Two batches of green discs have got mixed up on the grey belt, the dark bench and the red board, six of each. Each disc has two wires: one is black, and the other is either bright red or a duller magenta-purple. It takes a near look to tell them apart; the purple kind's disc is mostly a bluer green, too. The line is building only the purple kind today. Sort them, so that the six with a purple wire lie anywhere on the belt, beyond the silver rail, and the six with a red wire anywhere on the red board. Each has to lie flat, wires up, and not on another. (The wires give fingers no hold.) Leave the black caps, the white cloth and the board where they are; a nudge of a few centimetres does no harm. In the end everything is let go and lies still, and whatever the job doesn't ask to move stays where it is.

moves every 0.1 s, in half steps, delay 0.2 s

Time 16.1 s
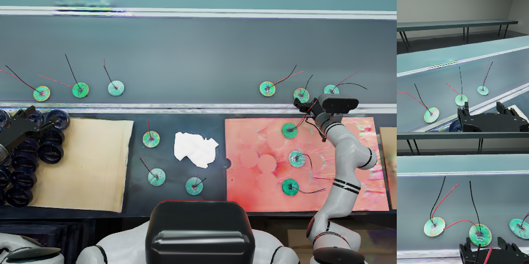C577 R602705323501572569600500499064e582654218 L395666298532557575592499461065e402647208

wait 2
R501514508
R501528514
R498530520
R494526522
R494516526
R494510528
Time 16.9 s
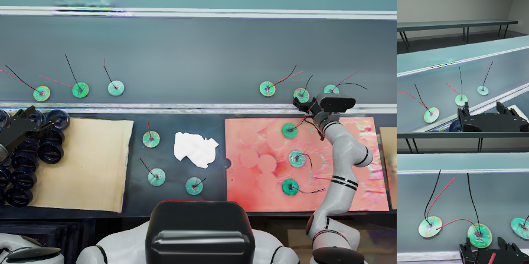C577 R603710326501572569600499499064e582654221 L395666298532557575592499461065e402647208

R496504528
R500500526
R501498516502500500469
R501496508502500500469
R500500500500500500478
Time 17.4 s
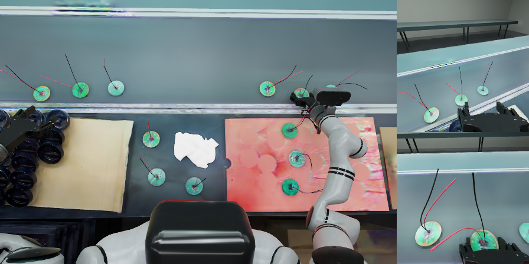C577 R602711332501572569600500499055e582653225 L395666298532557575592499461065e402647208

R500500500500500500478
R500500500500500500478
R502484496
R503468490
R512448471
R518438451e527494458
